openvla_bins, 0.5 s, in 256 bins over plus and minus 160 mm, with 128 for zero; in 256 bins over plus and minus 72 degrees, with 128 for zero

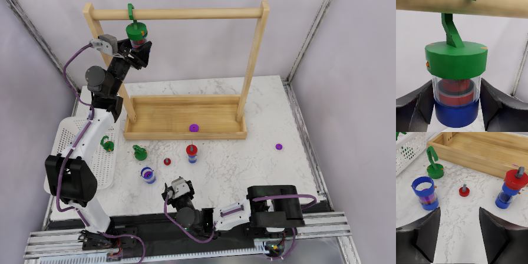R -91 187 850, -43 -73 53, 90 -40 19, 53. L -189 -297 750, 43 -90 0, 86 41 -31, 56. Camera 965, -1 -50 -87

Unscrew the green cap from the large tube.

128 128 128 128 128 128 160 128 128 129 128 127 128 46
